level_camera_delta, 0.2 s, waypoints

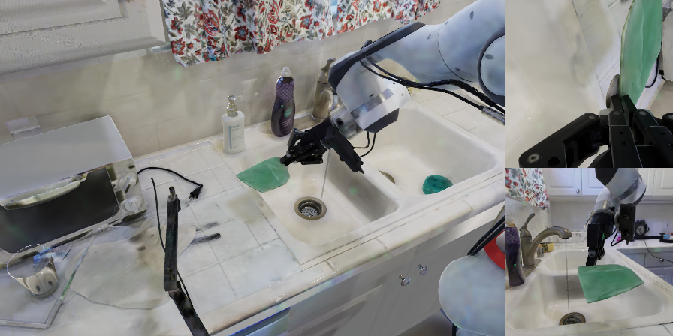R 91 637 789, -77 64 -2, -64 -77 -1, 6. Camera 957, 0 64 77, 100 0 0

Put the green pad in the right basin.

R503499501500500500494
